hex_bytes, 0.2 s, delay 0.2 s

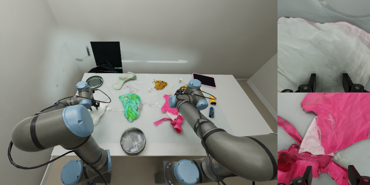R 372 856 502, 0 100 0, 60 0 80, 60. L -380 919 532, 0 100 1, 97 0 25, 45. Camera 976, 1 79 62, 100 -2 0

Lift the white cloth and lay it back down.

8008008008008008005168027FB8018067F97F2F87
